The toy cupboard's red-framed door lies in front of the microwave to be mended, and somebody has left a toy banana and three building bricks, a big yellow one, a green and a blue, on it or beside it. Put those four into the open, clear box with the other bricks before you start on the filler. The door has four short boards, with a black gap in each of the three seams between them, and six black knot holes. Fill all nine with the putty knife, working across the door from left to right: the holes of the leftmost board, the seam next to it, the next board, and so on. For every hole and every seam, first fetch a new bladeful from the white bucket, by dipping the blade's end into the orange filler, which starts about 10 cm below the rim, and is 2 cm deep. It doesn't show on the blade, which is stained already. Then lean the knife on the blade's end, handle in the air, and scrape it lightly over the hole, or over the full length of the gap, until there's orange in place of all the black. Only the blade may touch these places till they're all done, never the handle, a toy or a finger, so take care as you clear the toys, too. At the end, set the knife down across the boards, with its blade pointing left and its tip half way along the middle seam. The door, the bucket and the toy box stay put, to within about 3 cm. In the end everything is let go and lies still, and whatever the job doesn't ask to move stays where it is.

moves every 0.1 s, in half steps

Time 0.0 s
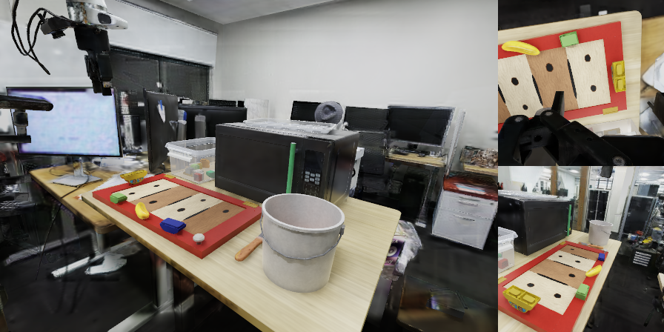C516 R393504427502600509431494572087e361430305

R512510491500506498480
R525520482499514496480
R549538464500526492484
R574552448501538487493
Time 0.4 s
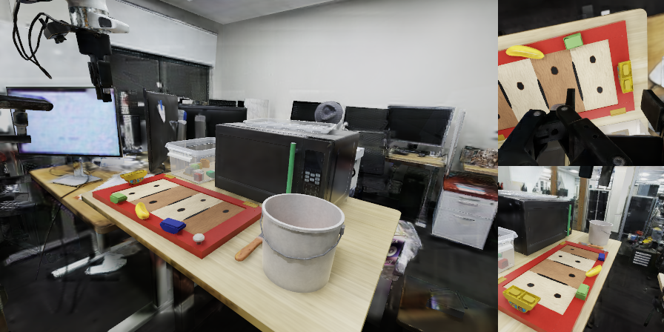C516 R396508425503600508436496577067e361430304

R601570428502550481500
R613580413503558477500
R621586403502562475500
R623588398502566475500
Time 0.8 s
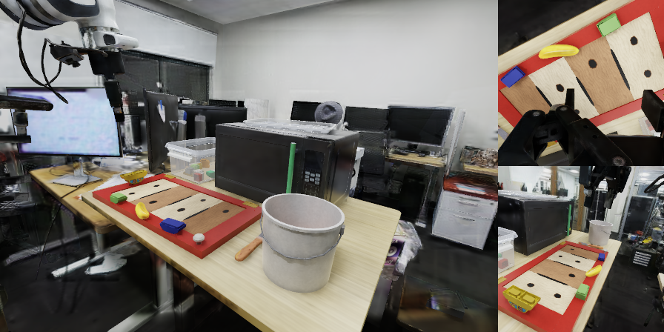C516 R413521414513599505460501592068e359431303

R622588396502566475500
R621588399502566473500
R617592402502566473500
R614594406502568473500
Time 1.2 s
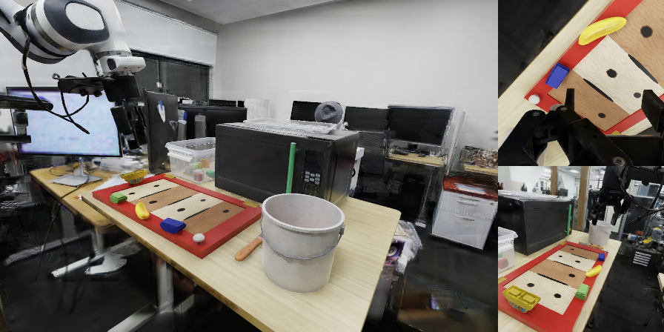C516 R431536399525597498494504600068e357431305

R610602414502568475500
R605608421501566475500
R587606439501558479500
R570602455502552483500
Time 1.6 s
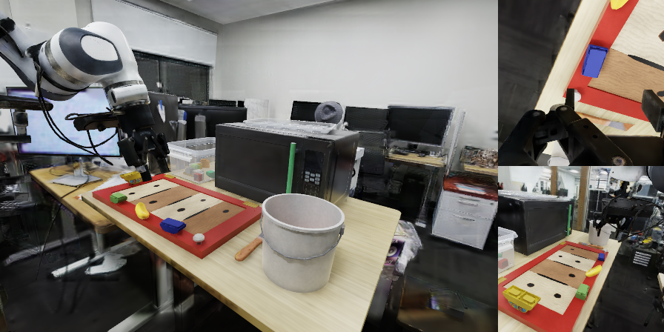C516 R446551386535593488527503596068e360430313

R546582475503538487500
R532562489502528491500
R520536499503518493500
R513514505503510495500
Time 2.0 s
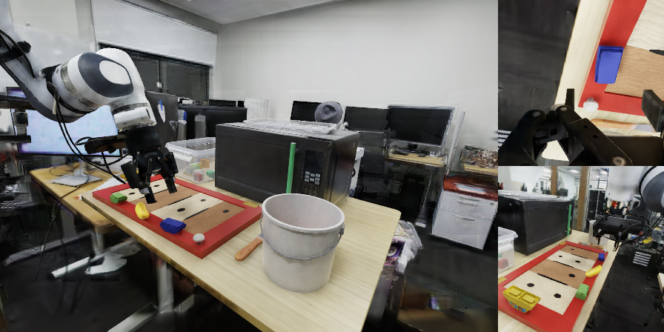C516 R449561383536592483541501591068e368430320

R512500509503504495500
R514494509
R514494509
R514494507
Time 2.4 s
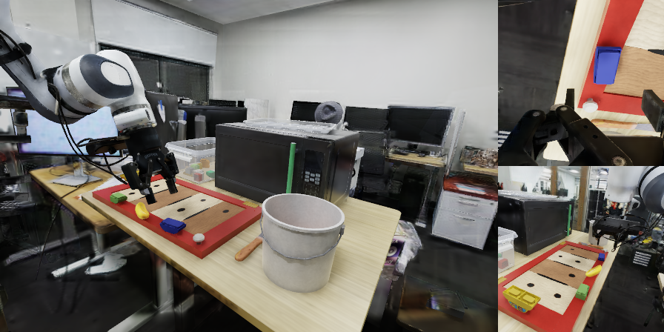C516 R449561383536592483542500591068e368430320

R512496506
R507498505
R503500503
hold
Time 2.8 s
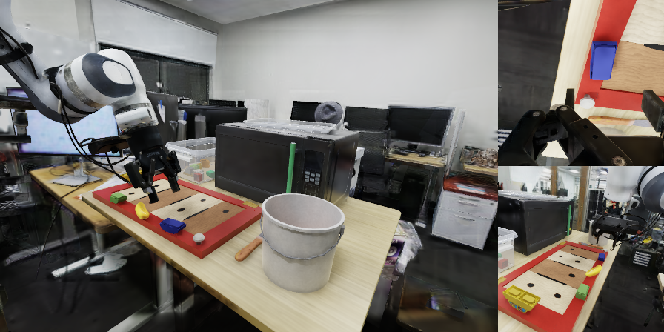C516 R451561384538591483542499591068e369430320

hold
hold
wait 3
R500516500
R500532502500498500500
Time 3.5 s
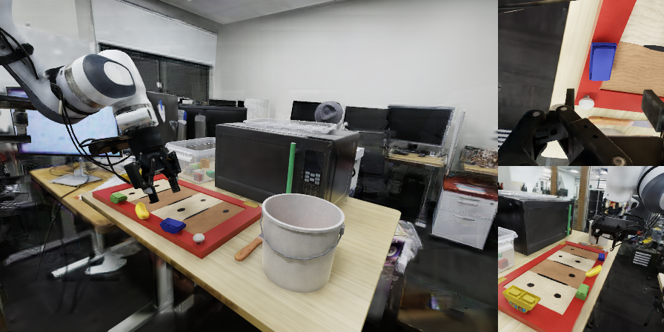C516 R451561384538591483542499591068e369430321

R498556502
R498576502499498504500
R496584501
R497584503
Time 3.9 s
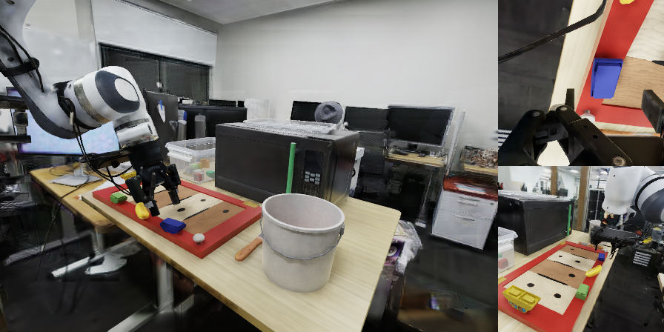C516 R451571384538591483540500592068e378431324

R499568504
R499552506
R499532506
R501518506
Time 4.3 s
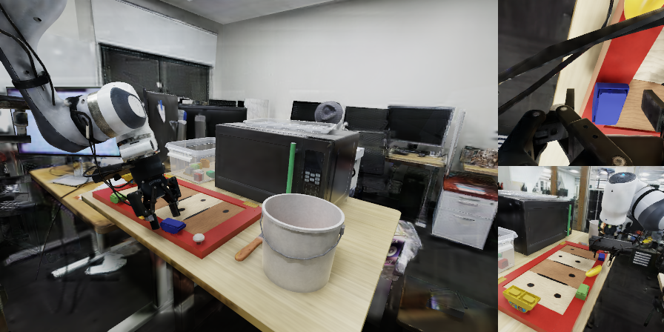C516 R450579384537591483541500591068e387433327

R501508504
hold
R502502498500498498460
R502502498500498498460
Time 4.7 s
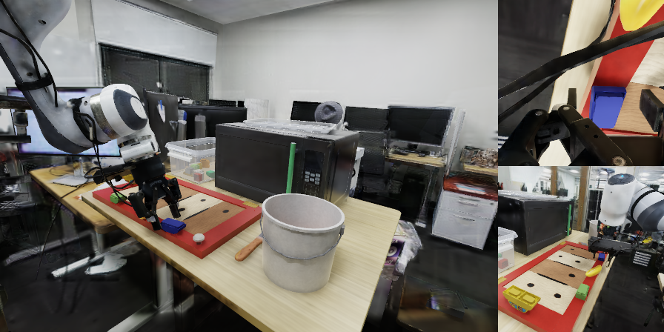C516 R451579385537591484540500592060e389433328

R501502496500500500460
R499502496500500500460
R499500496500500500460
R499500496500500500462
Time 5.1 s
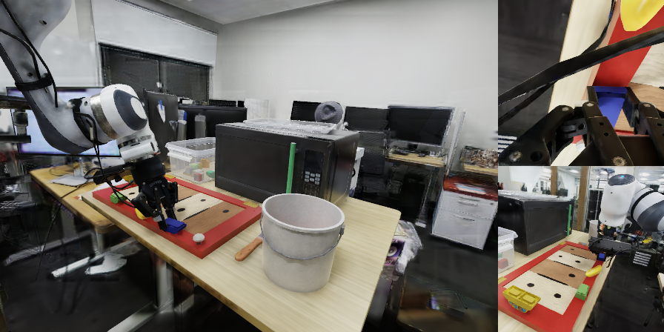C516 R451579385537591484540500592030e389433328

R499488496500500500469
R499478496500500500470
R499468496500500500470
R499458496
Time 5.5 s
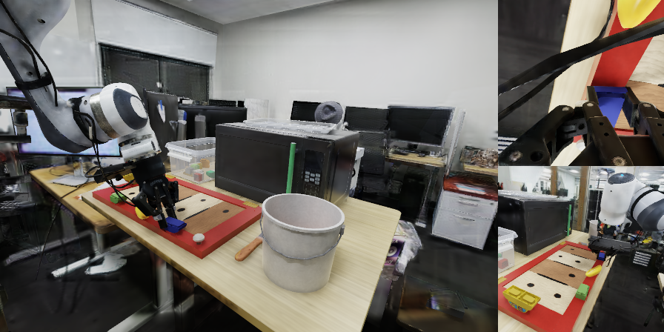C516 R451579385537592484541500591030e388433327

R499462496
R495470495
R492480492
R488488491
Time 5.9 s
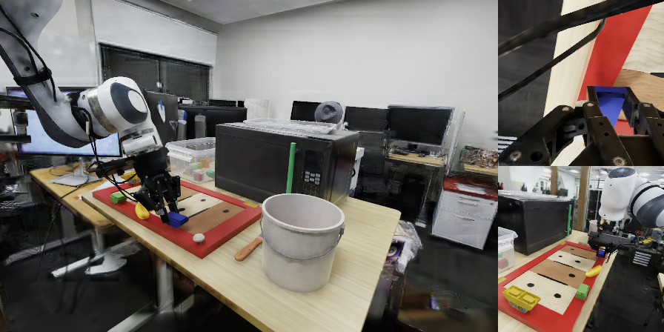C516 R452575386537592485541499591030e385433327

R488490491
R488490491
R490488492
R494490493
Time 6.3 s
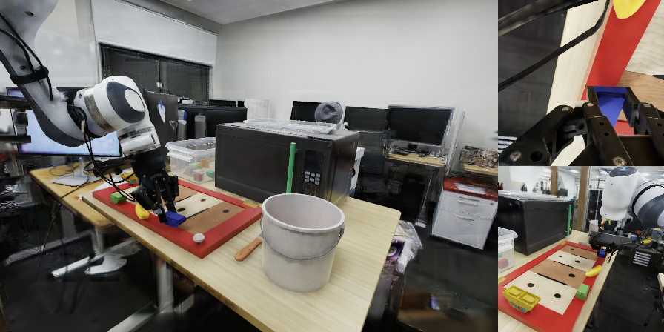C516 R451575385537592484540500592030e384432326

R499494494
R501498496
hold
hold
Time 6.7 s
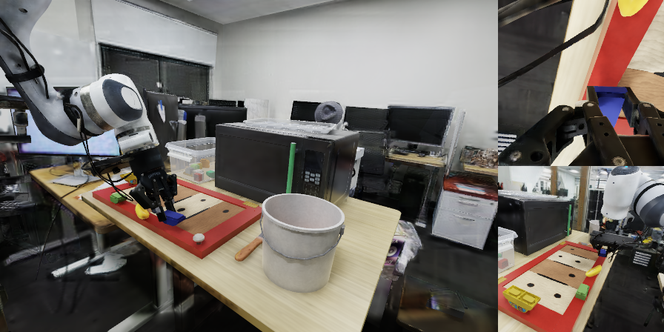C516 R450574384538591484540500592030e382432326

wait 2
R502484502
R500466502
R501428514500496500490
R502394526500492498490
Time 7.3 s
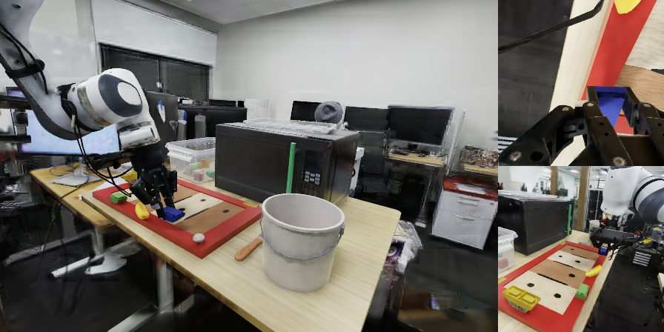C516 R450570385535592484540501592030e378431324

R501372559497480497490
R502362588497470495490
R498386626495458495490
R497414648496450499490
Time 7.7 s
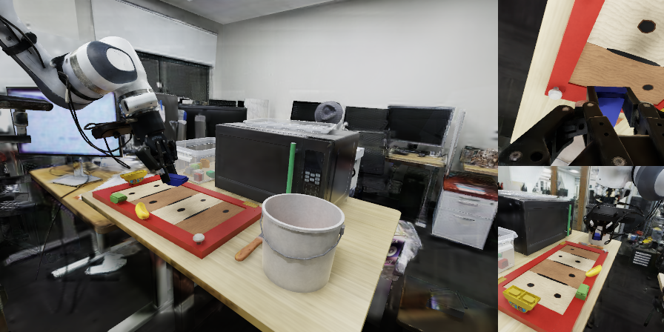C516 R449551398540591490524501597030e368430321

R497444667494446501490
R500466679493444504490
R502478688491444506490
R507484695491442504490
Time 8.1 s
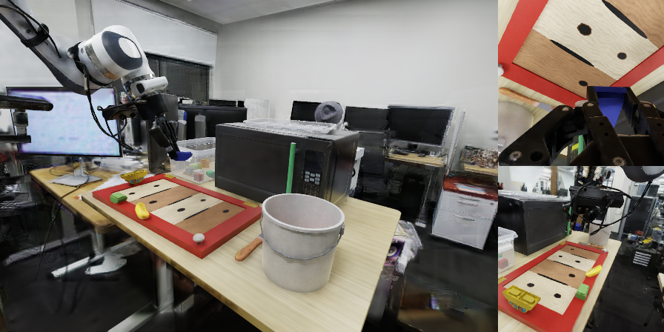C516 R446542422542591500494503600030e375431326

R510486699491442504490
R511486701491442504490
R509484703491442504490
R510484705493442504490
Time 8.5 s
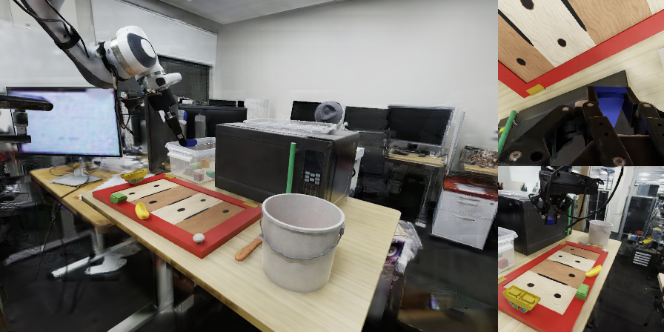C516 R445537449540591509464507593030e388436336

R510484705493442504490
R512484705493442504490
R516494706493444504490
R520504707495446503490
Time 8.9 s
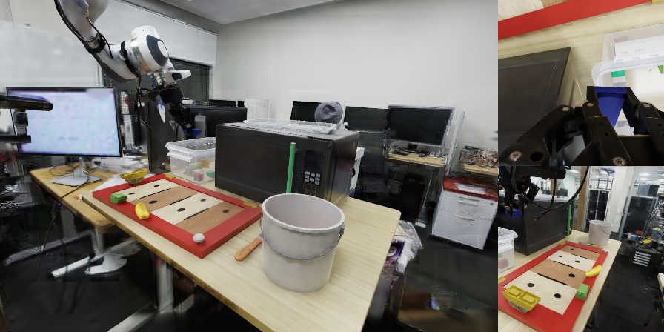C516 R443533472536592517439509579030e398444348

R531540692495454503490
R544570677497460503490
R559612644497474503490
R572642617498486500490
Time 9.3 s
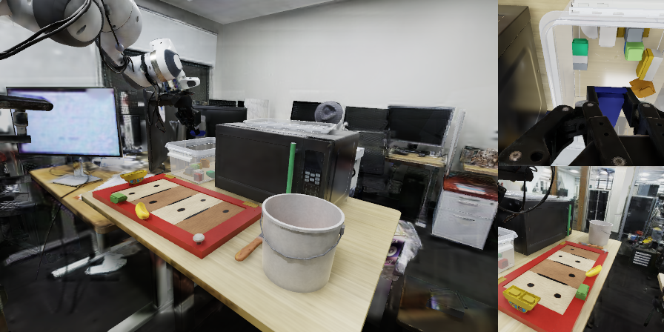C516 R444537496529593523422510562030e406462364

R569652585
R559650562
R545636545
R535624537503502495490
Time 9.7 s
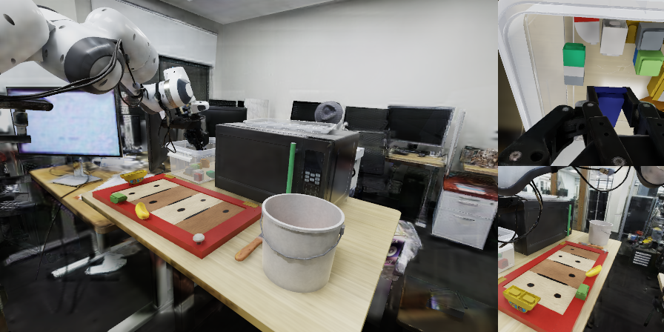C516 R451561504527594521420510559030e409482375

R529602528505502495490
R524584523505502495490
R523564519505502495490
R522550516505502495490
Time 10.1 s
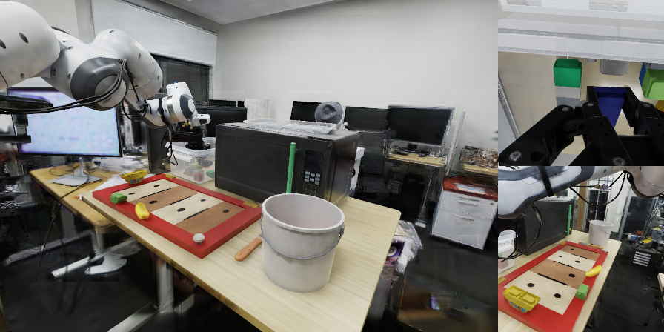C516 R451573506526594521420509559030e409489378

R520536516505502495490
R520526514505502493490
R520520514505502493490
R519518512505502493490
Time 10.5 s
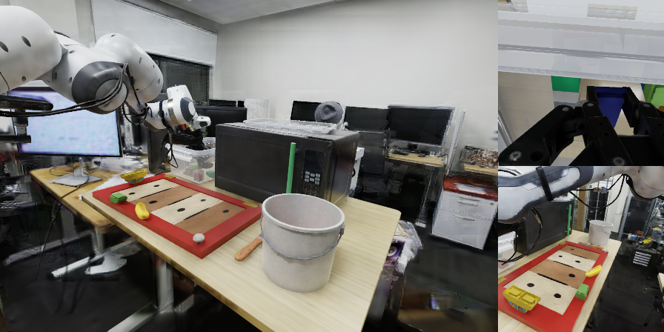C516 R451575506526594521420509559030e409490378

R519518512505504495490
R519518512505504495490
R519518510505504495515
R514518509503504495515
R510514508502504498515
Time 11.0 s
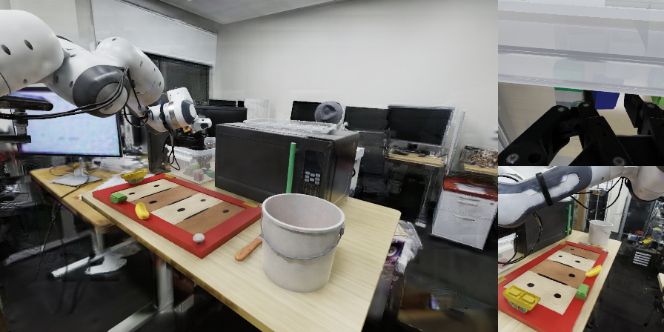C516 R453577507528593522420510559040e409492379

R503506505502502498509
R501498504
R500496500
R502496498
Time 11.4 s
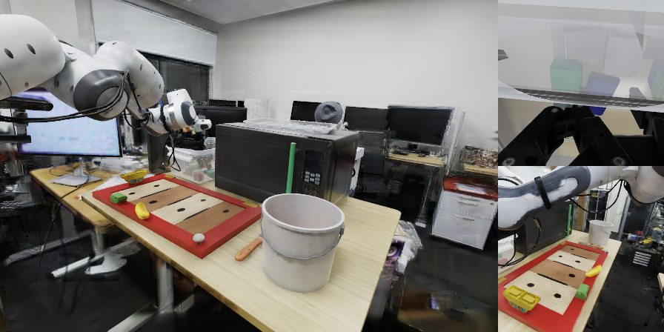C516 R454577508529593523421510560045e409494379

R501498496
R499498496
R499498496
R499498496
R499498496
R499498496
R499498496
R499498496
R499498496
R499498496
R499500496
R499500496
R499500496
R499500496
R499500496
R499500496
R499500496
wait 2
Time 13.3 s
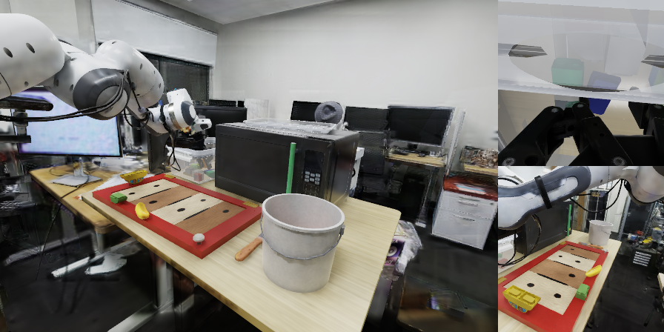C516 R454577508530593523421511560045e409493379

hold
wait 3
R495484497
R493468495
R485434489
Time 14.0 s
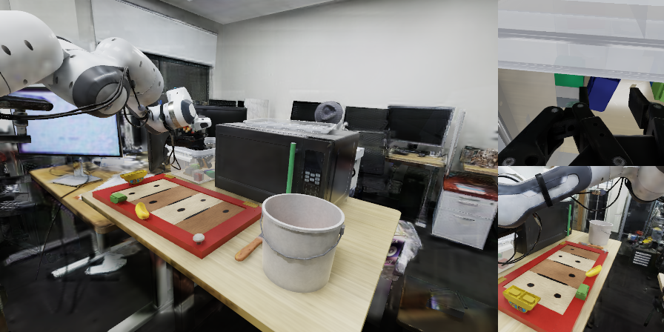C516 R454575508530593523420511559045e409491378

R480408482
R469376472
R459354464497502505500
R441354450492502510500
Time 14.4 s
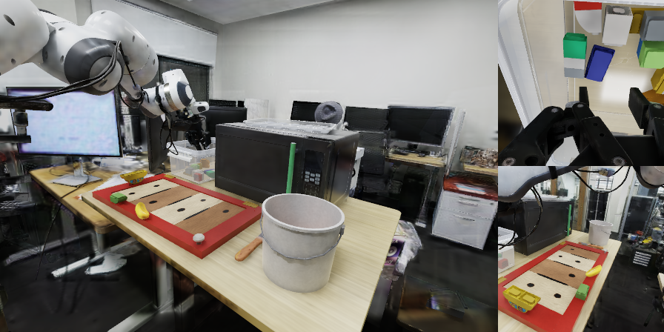C516 R452560506531592524420511560045e408481375

R427360439487502513500
R402396422480500521515
R386426413473498527515
R371470402467498534512
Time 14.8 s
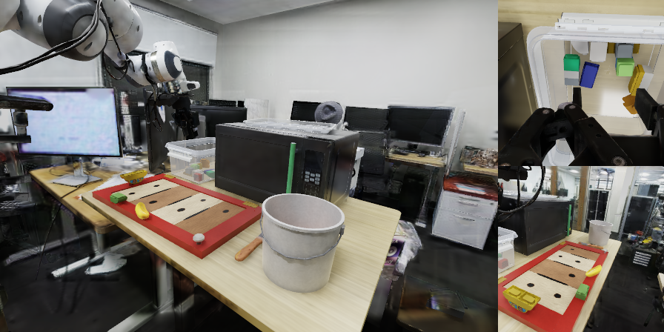C516 R437540495521597513421509561058e404466369

R362500400463498537500
R360524400462498541500
R361536404461498544500
R369548409461498544500
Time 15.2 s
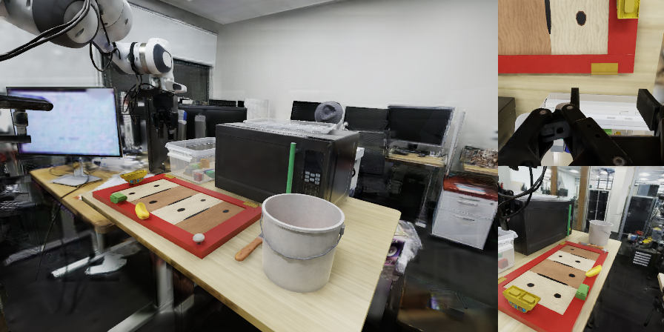C516 R419542480505600494420508560060e402462366

R374554416461498546500
R396562438465500543500
R415568458470500540500
R441562483479500534500
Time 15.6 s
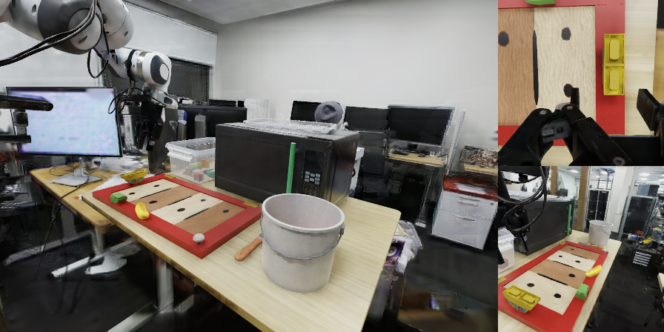C516 R402552465485595471420506559060e403464368

R459552501486500528500
R473528516494500520500
R481508527499500515500
R486496530503500512500
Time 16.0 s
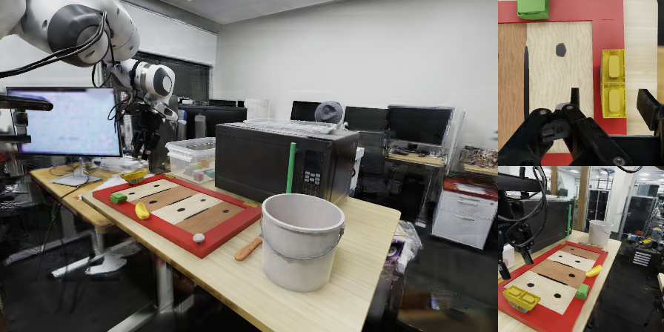C516 R399558462479592465420504559060e404469370

R488490529504500509500
R488492527504500509500
R488494527504500509500
R494494526504500507500
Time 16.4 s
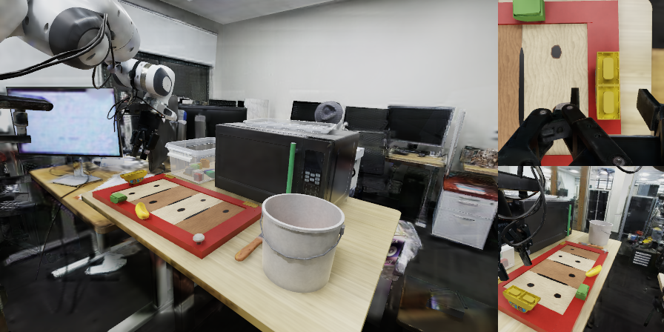C516 R398558463478591465419503559060e404469371

R499494525503500505500
R504492520
R505490515
R506492507
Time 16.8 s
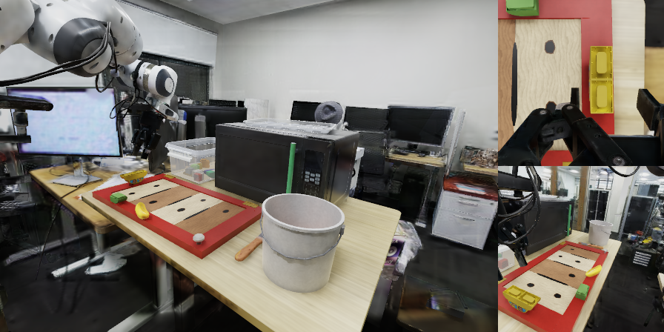C516 R397558466475591466419500559060e404472372

R502494502
hold
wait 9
R502516498
R500532498
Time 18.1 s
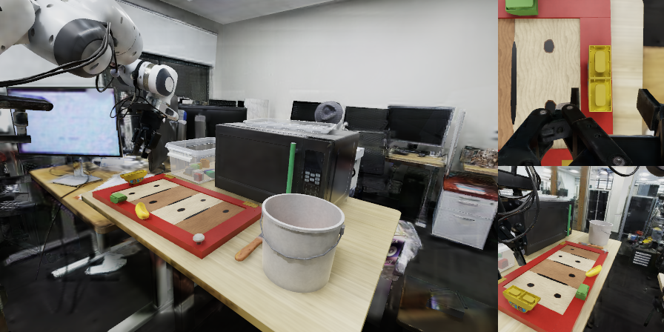C516 R397558466475591466419500559060e404473373

R500556500
R501574506502498500500
R502584510
R505588511
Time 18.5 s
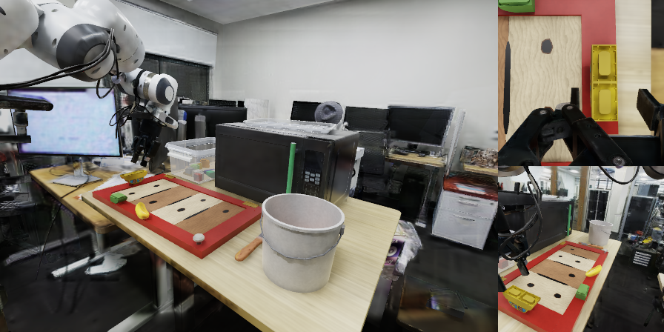C516 R396566465474590465419500559060e405475373

R505574513505498497500
R507558513505498495500
R507538513505498495500
R507524515505498495500
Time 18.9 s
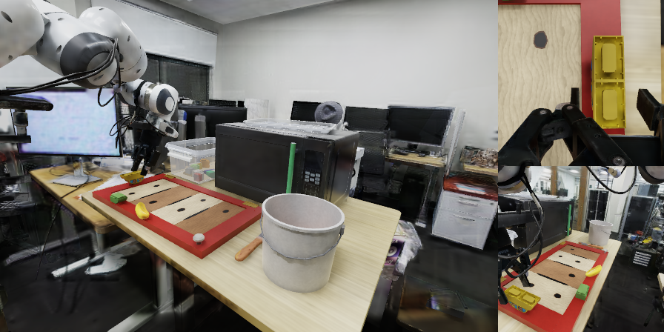C516 R396574464474590465419499559060e406477375

R509516514505498495500
R509514514505498495500
R509514514505498495460
R509514514505498495460
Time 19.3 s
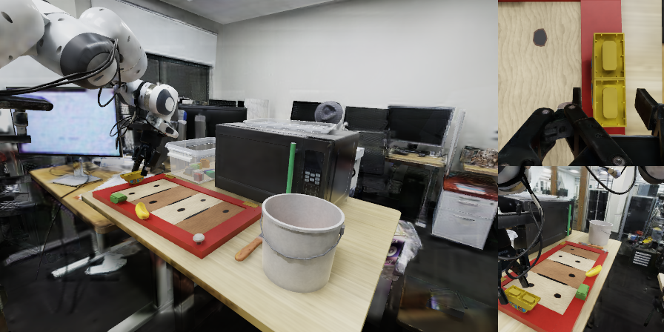C516 R396574465474590465419500559052e406478375

R507512511505498495460
R504510507503498497460
R503506503502498500461
R502502500500500500469
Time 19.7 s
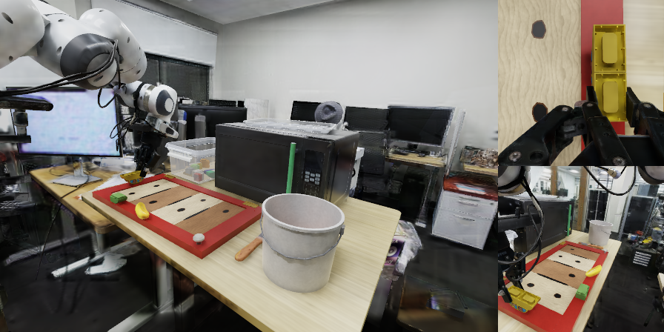C516 R397575466476591467419500558030e405478375

R502490500500500500469
R502480500500500500469
R502470500
R502460500
R502460500
R500464498
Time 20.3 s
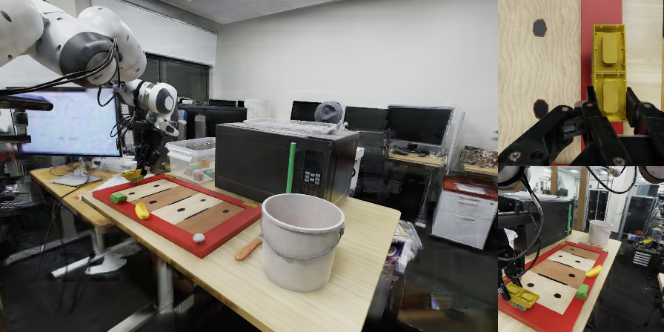C516 R397574467476592467419500558030e405477375

R499470494
R496476493
R496478493
R496478493
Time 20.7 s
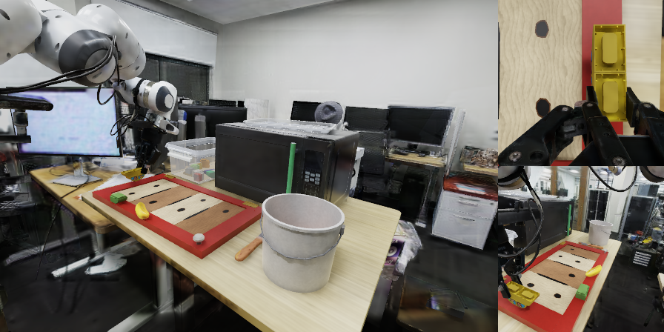C516 R398572467477592467418500558030e405476374

R495482495
R493488497
R494496499
R496500501
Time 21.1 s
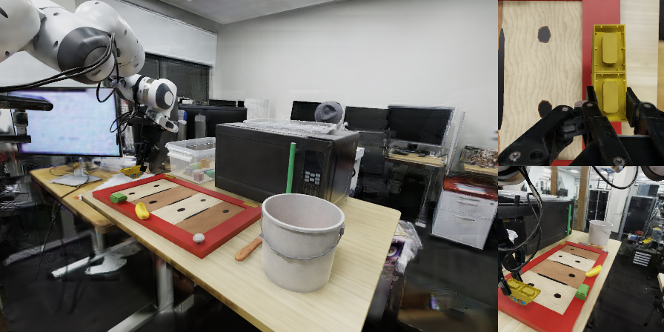C516 R397570466477591467418500558030e405476374

hold
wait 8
R500484500
R500466500
R502426502502496500490
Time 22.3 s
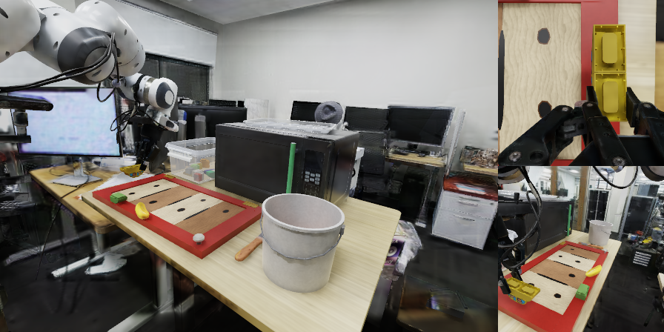C516 R397568466476591466419500558030e404475374

R505392503502492500490
R517362512507470496490
R527346520511450493490
R536376531516430490490
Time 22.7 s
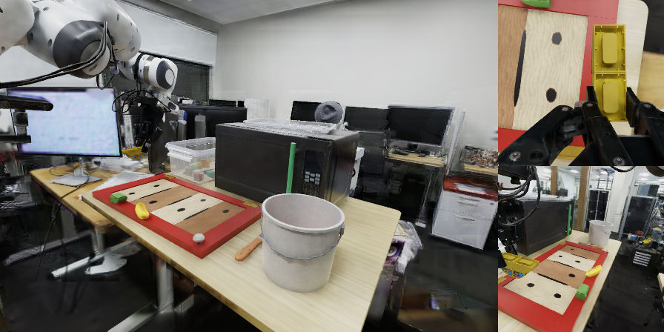C516 R399552468478591466413497548030e402473374

R544412539518420488490
R549448546518408488490
R557468551516402488490
R562476556514396489490
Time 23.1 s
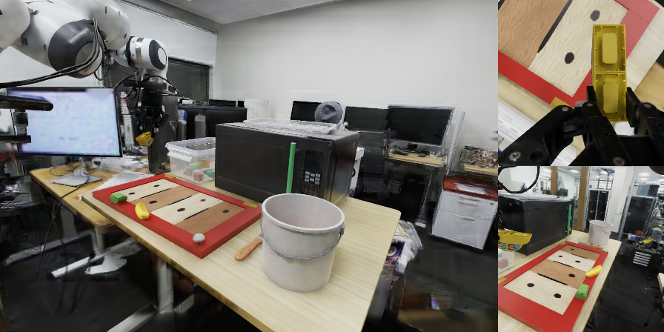C516 R406538474499596470400498498030e396473376

R564480557510394490490
R565478559508392490490
R564478563508390490490
R563478568508388490490
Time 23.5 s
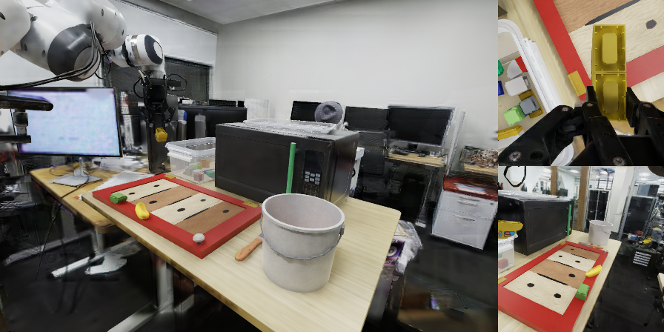C516 R413536479513596476413500451030e394474378

R561478568508388488490
R560476566506386488490
R559476560505386487490
R558476557503386485490
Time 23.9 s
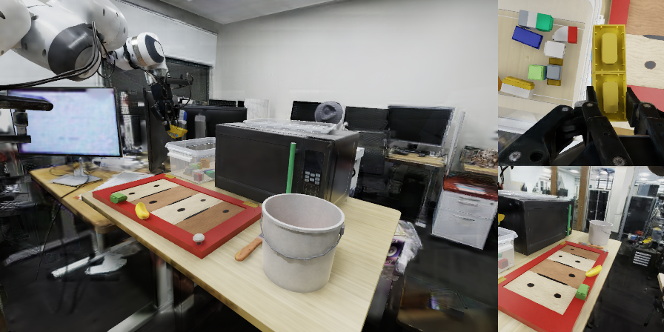C516 R422533490525596490453503412030e395474377

R557474551502384483490
R554474547504384481490
R550476548503384477490
R547478543504390474490
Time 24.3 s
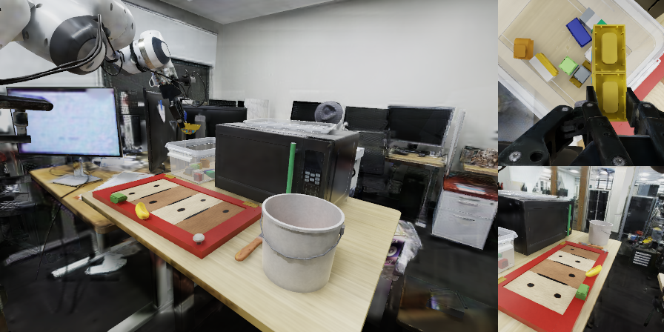C516 R433530499530595510515506401030e401470373

R542480542506394472490
R538494541506402472490
R534508541506408472490
R534550550507420476490
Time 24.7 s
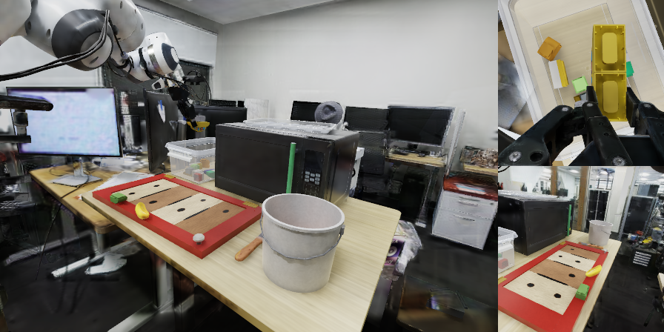C516 R441530506532591525555504417030e406469369

R534586560505432478490
R530622567505452487490
R526644570506468490490
R519642567507480494490
